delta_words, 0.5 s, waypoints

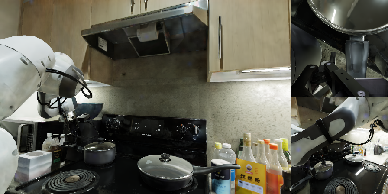R -411 247 894, 27 95 17, 15 13 -98, 68. Camera 351, 0 -7 100, 100 -2 0

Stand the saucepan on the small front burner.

R right 9 down 46 ccw 1 close 1
